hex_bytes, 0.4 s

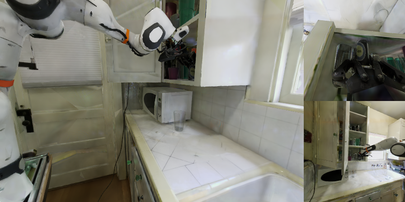R 229 -46 705, 69 67 27, -37 0 93, 47. Camera 390, 0 20 98, 100 0 0

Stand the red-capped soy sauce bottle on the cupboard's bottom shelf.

7F18087F37F77E18063D5
